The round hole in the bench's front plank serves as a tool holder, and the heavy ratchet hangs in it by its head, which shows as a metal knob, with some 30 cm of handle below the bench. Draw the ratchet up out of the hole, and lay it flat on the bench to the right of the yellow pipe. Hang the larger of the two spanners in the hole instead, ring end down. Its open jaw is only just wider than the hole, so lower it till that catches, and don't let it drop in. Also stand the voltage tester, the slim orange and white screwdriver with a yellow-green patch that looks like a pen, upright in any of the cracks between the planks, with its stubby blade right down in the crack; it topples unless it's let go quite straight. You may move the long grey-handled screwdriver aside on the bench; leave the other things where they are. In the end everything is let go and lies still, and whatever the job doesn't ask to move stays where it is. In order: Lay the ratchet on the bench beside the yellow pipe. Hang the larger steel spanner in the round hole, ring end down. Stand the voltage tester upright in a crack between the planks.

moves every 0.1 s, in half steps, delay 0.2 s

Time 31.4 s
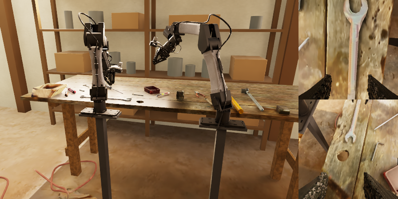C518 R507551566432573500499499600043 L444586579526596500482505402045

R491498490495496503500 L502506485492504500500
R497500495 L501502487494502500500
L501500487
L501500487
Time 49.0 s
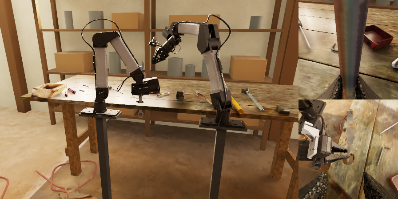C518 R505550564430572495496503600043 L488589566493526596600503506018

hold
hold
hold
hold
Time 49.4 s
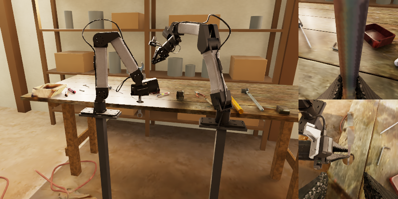C518 R505550564430572495496503600043 L488590567493526596600504506018

R480506501500500500494
R458512504500500500494
R442516506500500500494
R435518506
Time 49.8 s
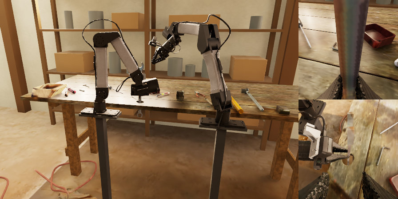C518 R504551564430571495496502600038 L488590567493526596600504506018

R444512506
R454504505
R458500506
R462500503
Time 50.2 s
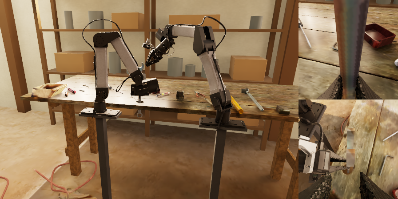C518 R494554564430571494494503600035 L487590567493526596600504506018

R472502505
R484502504
R493502504
R495500505
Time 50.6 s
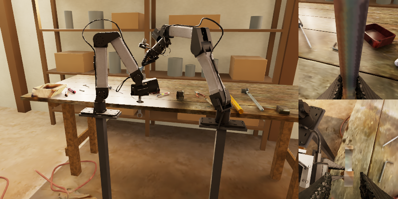C518 R490553564430571494494503600035 L487590567493526596600504506018

R495500503
R495500503
R496502501
R496504501
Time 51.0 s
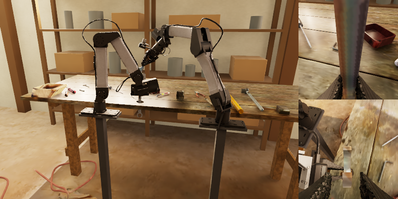C518 R490553565430571495496503600035 L487590567493526596600504506018

hold
hold
hold
hold
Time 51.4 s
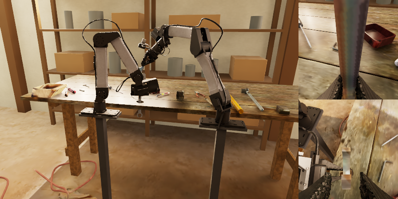C518 R490554565431572496496503600035 L487590567493526596600504506018

hold
R500500500500500500466
R500500498500500500466
R500500500500500500487
R501500498500500500492
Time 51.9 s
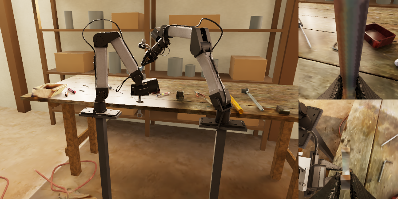C518 R489554565430572496496502600009 L487590567493526596600504506018

R502498500500500500492
R502500500500500500492
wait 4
L500500500500500500528
L500500500500500500528
L500502500500500500523
R497496497 L501508498494502500500
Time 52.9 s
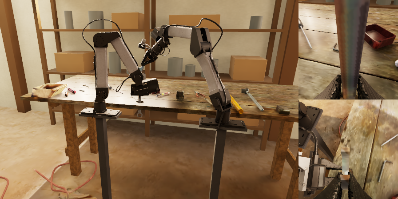C518 R490555565432573497497502600009 L487589567492523597600504507044

R497492495 L501512498492502500500
R497492495 L501512498492502500500
R497492495 L504506476489510499500
R497492495 L505502453485516500500
R497492495 L507492430479528499500
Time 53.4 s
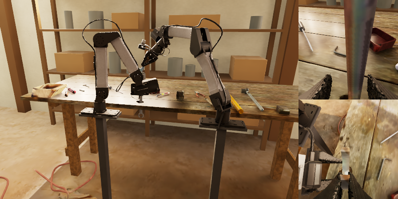C518 R490555565432573497497502600009 L487589567492523597600504507044

R497492495 L503484415476534502500
R497492497 L499480416472538505500
R497492497 L492484419471538509500
R498494499 L488490435474532513500
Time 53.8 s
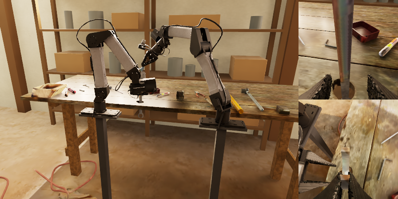C518 R490555565431573496497502600009 L491586556511531595599500489044

R500494500 L484498446477526516500
R500494500 L483506467484516517500
R500496500 L487508481489508513500
R500496500 L489504490492504508500
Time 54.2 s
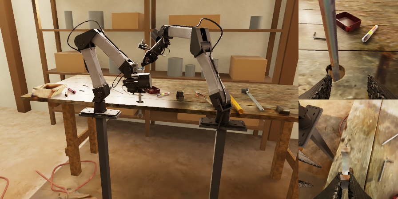C518 R490554565431572495496503600009 L491584547524540589597501474044

R500496500 L494502491493504506500
R500496500 L496500491495504505500
R500496500 L496500491495504505500
R500496500 L496500493497502503500
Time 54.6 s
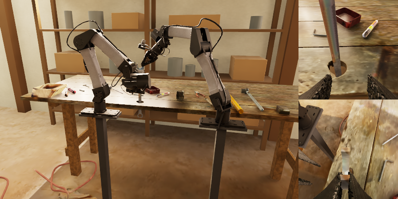C518 R490554565431572495496503600009 L490584547523542588596502473044

R500496500 L499498494
R500496500 L501496498
R500496500 L503496497
R500496500 L504496499
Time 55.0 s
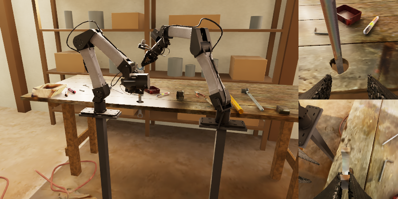C518 R490554565431572495496503600009 L489585546523544587596505472044

R500496500 L504496499
R500496500
R500496500
hold
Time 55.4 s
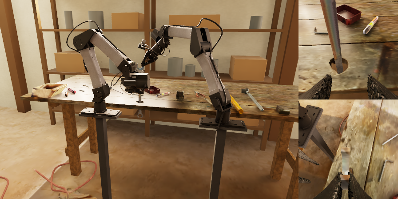C518 R490554565431572495496503600009 L489584546523544587596504472044

R500496500
hold
R500520500500492502492
R498544500500486502492
R498576500500476502492
R497596505502468501492
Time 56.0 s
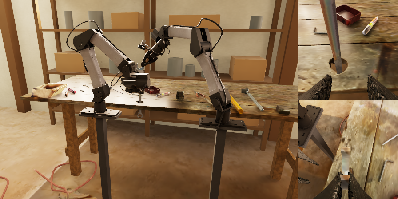C518 R489556564431572494494504600009 L489584546523544587596503472044

R494612508503462503492
R493630512500460502492
R499642511498458500492
R501644506496456499492
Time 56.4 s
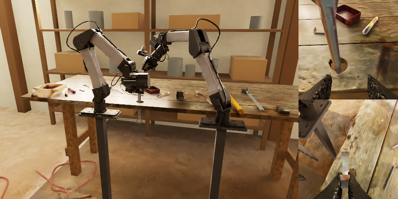C518 R488568563432572484478501598009 L489584546523544587596503472044

R502630501496456501492
R504612499497458503492
R507586494497468503492
R510570489494478501492
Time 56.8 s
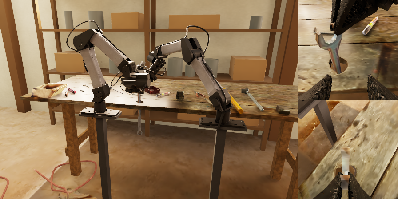C518 R488590565438573472459500591009 L489584546523544587596503472044

R513560486490488500492
R513558486487492499492
R513554484485496498492
R515552484484498496492
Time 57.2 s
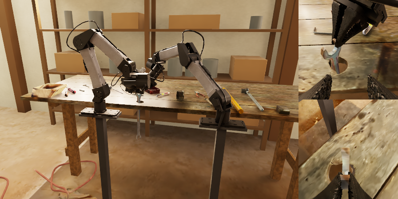C518 R487595566439573469452496588009 L489584546523544587596503472044

R516548483484498496492
R515542486484498496492
R515538486484498496492
R513536486484498496492
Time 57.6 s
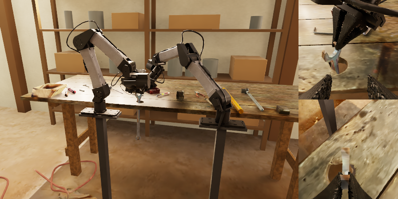C518 R487597566439573469451496587009 L489584546523544587596503472044

R514532488484500496492
R512520489489500497492
R508504490493500498492
R506496490
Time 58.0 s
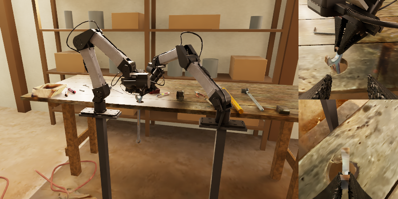C518 R489602565439572466451500587009 L489584546523544587596503472044

R504496491
R502496493
R503496495
R501496498
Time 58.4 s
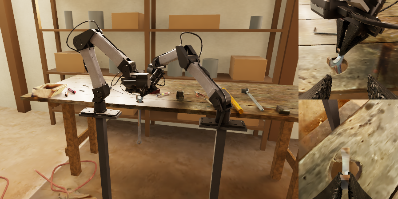C518 R489602564440571464451501587009 L489584546523544587596503472044

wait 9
R500504502
R503510505
R504516507
R502518510
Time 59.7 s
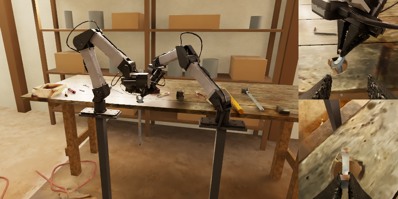C518 R489602564440571464451503587009 L489584546523544587596503472044

R503524512
R501530512
R499534513
R497536513
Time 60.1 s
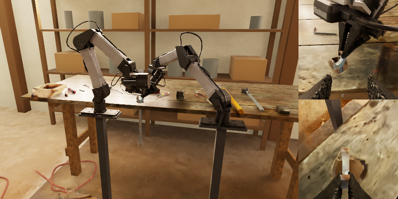C518 R490603563441571463451504587009 L489584546523544587596503472044

R497534513
R499530513
R499528511
R499528511
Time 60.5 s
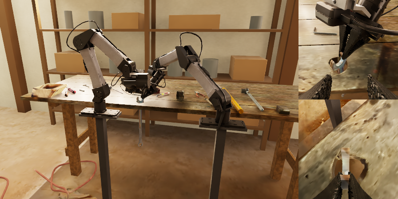C518 R490604564440571464451503587009 L489584546523544587596503472044

R499526511
R499526511
R499524511
R500522506
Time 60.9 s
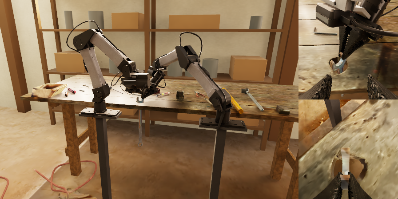C518 R490605564440571464451502587009 L489584546523544587596503472044

R501512504
R500510502
R500510502
R502508501
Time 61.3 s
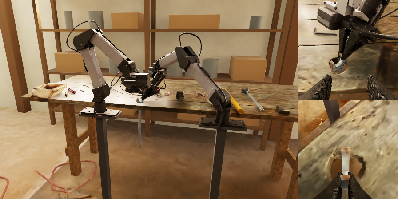C518 R490607565439570464451502587009 L489584546523544587596503472044

R502508501
R502508501
R502508501
R502508501
R502508501
R502508501
R502508501
R502508501499500496532
R502508501499500496532
R502506501501500498523
R502492500
R502490500
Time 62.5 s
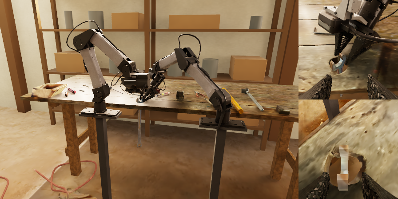C518 R489609565439570463450503587040 L489584546523544587596503472044

R502490500
R507480502
R514468507
R528436514
R541404523
R558372525500508502500
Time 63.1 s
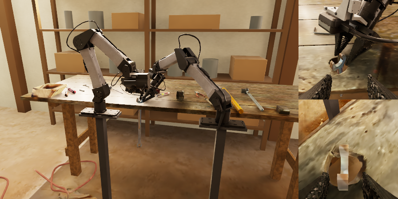C518 R491607566440571464450502587040 L489584546523544587596503472044

R569358514499514502500
R581370486495528505500
R581380469496540507500
R580396459497556513505
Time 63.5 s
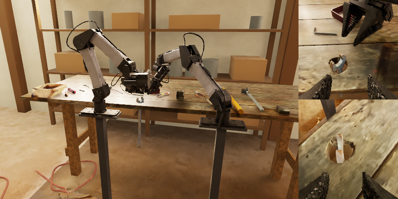C518 R500595571438572469457501590040 L489584546523544587596503472044

R568404477504568517505
R571410478506582523507
R572408482511590526500
R570410474513596528506
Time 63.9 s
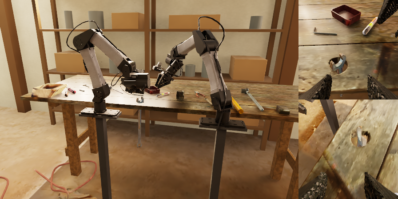C518 R516584560430570486486506599047 L489584546523544587596503472044

R566410469517600527500
R557418455517602529506 L503502503499502502500
R552426446517604529500 L506502507
R541438442517598529505 L511504520495506503500
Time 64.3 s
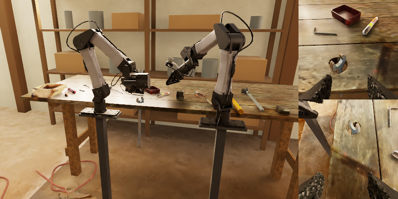C518 R529576548428565523532502595054 L489584546524544587596503472044

R541444449517594527500 L516506529491510504500
R537458476512578524500 L521510542487514507500
R538470497507566519500 L532520544484522512500
R535486516503550514500 L550524551479532516500
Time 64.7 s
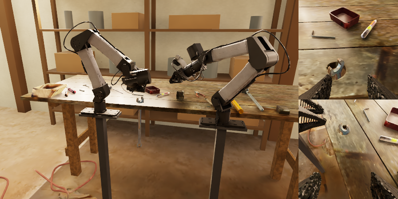C518 R531568533435555552562499578059 L491583550524544586596503472044

R527494516502534508500 L564526558475540517500
R517492512502520508500 L582524572471550516500
R511486510504512507500 L599522582468558514500
R505486505504508507500 L621518595464568513500
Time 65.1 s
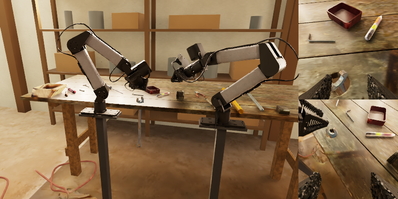C518 R535568535445554563575501566059 L494586563523555580594509466044

R505486505506508507500 L642504605462576505500
R503486503506506507500 L641498603464576503495
R500488502503502505500 L633502593464576503495
R497492503 L600506555469564501500
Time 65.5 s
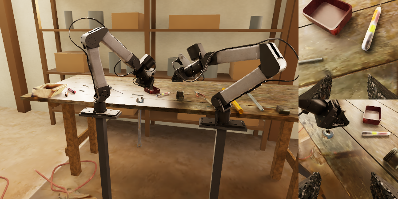C518 R536568536446553565578501563059 L507591584530573562584511447043

R495492503 L568514524474552502500
R497492503 L535518491478538501500
R497494503 L520516483483528498500
R496494501 L512512483486518495500
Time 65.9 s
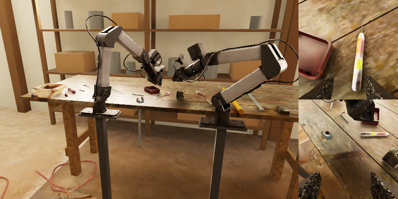C518 R536567536446553566578502562059 L519590594539579548571508430041

R496496499 L512506489490514494500
R496498499 L512506491490512494500
L513504493490510494500
L511504493492508494500
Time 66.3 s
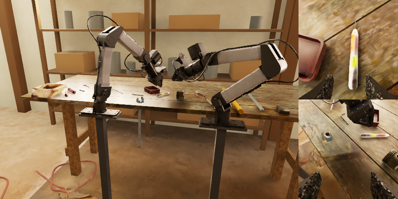C518 R536567536446552566578502562059 L519591593540580544567507426041

L511500495494506493500
L509498496497504495500
L506498499
L504498501
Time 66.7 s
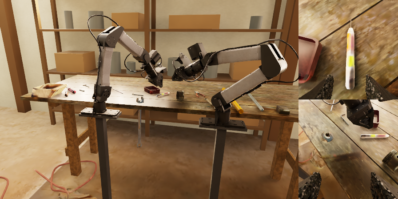C518 R536567536446551566578502562059 L520592592543581540565503424041

L503498503
L501498504
L501498504
L501496504
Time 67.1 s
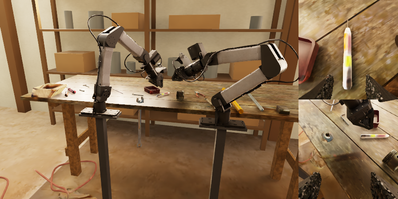C518 R536567536446551566578502562059 L520592591544581539564502424041

L501496504
L501496504
L501498504
L501498504
L501498504
L510514514507500494500
L520530522510500489500
L526548529513500486500
L525564527515500484500
L519562520511500487495
L518550516512502489495
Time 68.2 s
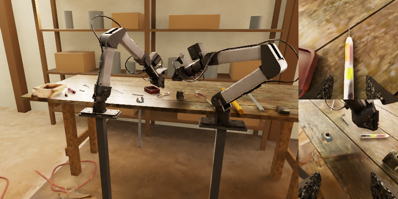C518 R536567536446551566578502562059 L524597596548577543565502424041

L515532511510502491500
L510528506507502494500
L502532500
L497538495
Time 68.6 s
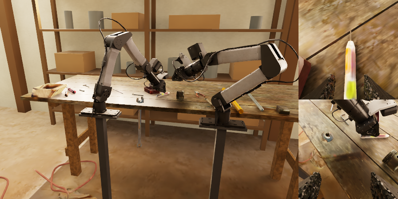C518 R536567536446551566578502562059 L527603599551572546565502424036

L494534491
L491528490
L491520488
L491520488
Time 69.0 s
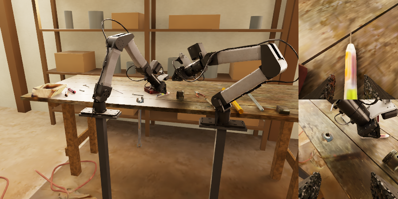C518 R536567536446551566578502562059 L528605600552571547565502424036

L488520486
L491518488
L494510493
L500504498
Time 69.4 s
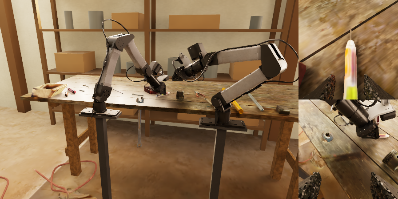C518 R536567536446551566578502562059 L527607598552572546565502424036

hold
hold
hold
hold
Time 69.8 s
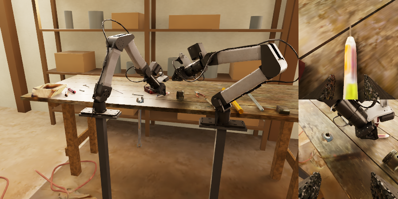C518 R536567536446551566578502562059 L527607598552572547565503424036

hold
L500500498500500500463
L500500498500500500463
L500500498500500500485
L502498500500500498485
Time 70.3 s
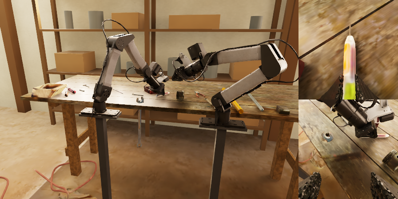C518 R536567536446551566578502562059 L527608598552572546565503424015

L502498500500500498485
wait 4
L500490500
L500480500498498499490
L498454499489490497490
L493430498480482495490
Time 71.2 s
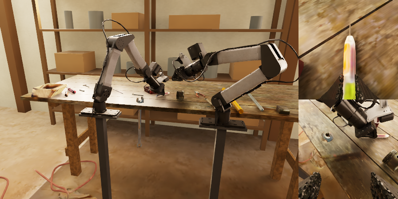C518 R536567536446551566578502562059 L527608598552572546565502424015

L485412491465466492490
L479400489453454487490
L467406484440442484490
L454424472430434483490
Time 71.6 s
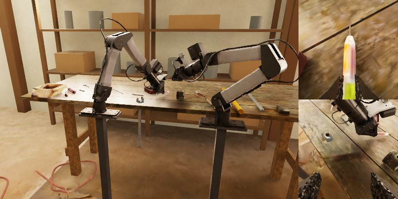C518 R536567536446551566578502562059 L526599598549577542575488434015

L446438464420428485490
L444442456416426484490
L448440455415426482490
L447438452417426482490
